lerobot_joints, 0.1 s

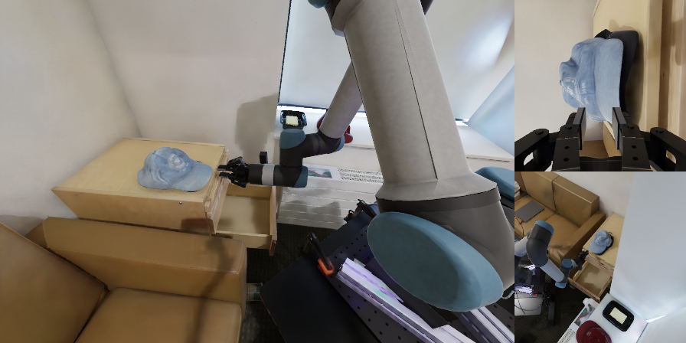R joints -193 -44 122 -63 34 -105, 558 216 68, 72 68 -15, -8 -13 -99, 26. Camera 73 411 500, 62 -45 -64, -55 -83 5
{"j1.pos": -193.3, "j2.pos": -44.0, "j3.pos": 122.2, "j4.pos": -62.9, "j5.pos": 34.0, "j6.pos": -104.7, "grip.pos": 30}

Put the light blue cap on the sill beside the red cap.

{"j1.pos": -192.8, "j2.pos": -43.2, "j3.pos": 122.1, "j4.pos": -60.2, "j5.pos": 36.7, "j6.pos": -105.0, "grip.pos": 31}
